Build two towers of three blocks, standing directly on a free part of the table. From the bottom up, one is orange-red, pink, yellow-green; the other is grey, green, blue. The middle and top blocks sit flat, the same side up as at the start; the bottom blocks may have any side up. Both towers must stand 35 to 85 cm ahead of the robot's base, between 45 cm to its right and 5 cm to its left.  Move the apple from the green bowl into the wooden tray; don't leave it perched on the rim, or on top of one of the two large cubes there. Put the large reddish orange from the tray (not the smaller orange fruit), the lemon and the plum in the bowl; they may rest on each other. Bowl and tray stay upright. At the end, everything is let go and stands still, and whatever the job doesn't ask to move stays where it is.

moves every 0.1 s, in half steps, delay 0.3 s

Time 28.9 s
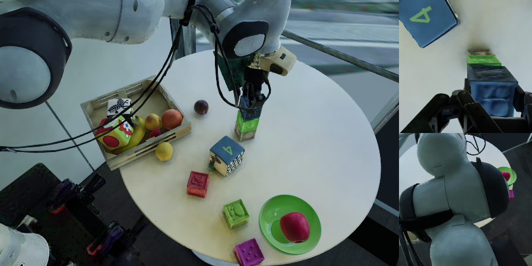C554 R537654384500600500479500598050e435557326

R502504501500500500529
R503502502500500500529
R503500502501500498520
R502502501500500500511
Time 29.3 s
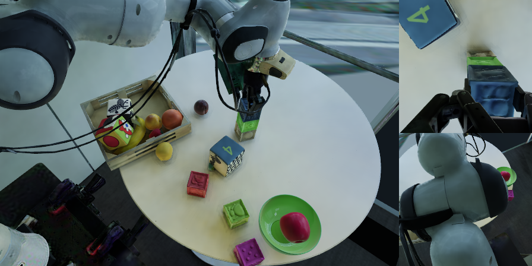C554 R537656384499600500479500598054e435558326

hold
hold
hold
hold
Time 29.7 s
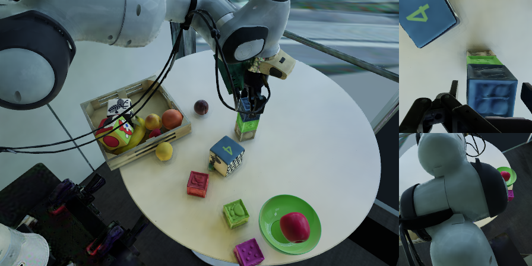C554 R537656384500600500479500598078e435558326

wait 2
R501476498
R501452498
R508442463499502497510
R515454430500504496510
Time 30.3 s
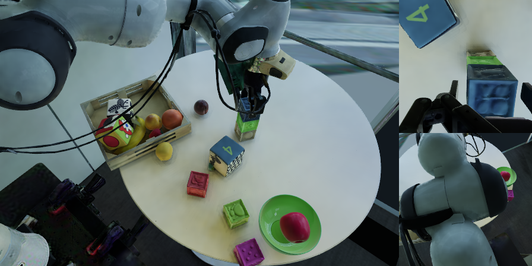C554 R537656384500600500479500598078e435558326

R524484391501506494507
R529498380501508494500
R530512374500508493500
R530516378501508491500
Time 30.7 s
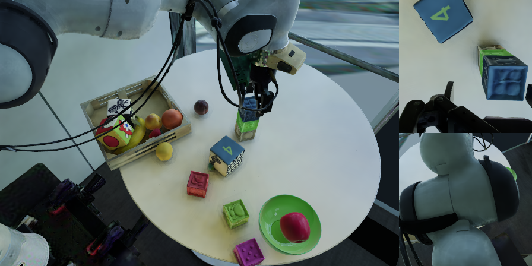C554 R540646375502600500481500598088e434552321

R530522381502510489500
R529524380502510489500
R528530384501510491500
R530534385501510491500
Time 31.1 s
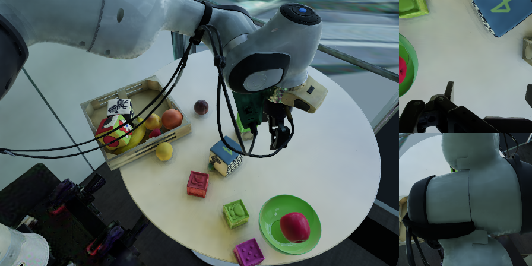C554 R547648348507600501488500599088e433546313

R532540389501508491500
R535546388501508491500
R532556403500506493500
R530562418501506494500
